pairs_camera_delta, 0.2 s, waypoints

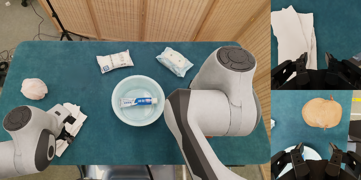R 207 61 613, 5 37 93, 1 93 -37, 59. L -301 196 720, 0 38 92, 83 52 -21, 44. Camera 849, 1 -36 -93

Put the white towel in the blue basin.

R: position x=+32 y=+13 z=-16 rotation rx=+0.4 ry=-2.7 rz=+1.0 grip=-1 | L: position x=+1 y=-1 z=+2 rotation rx=-0.2 ry=-0.2 rz=+0.0
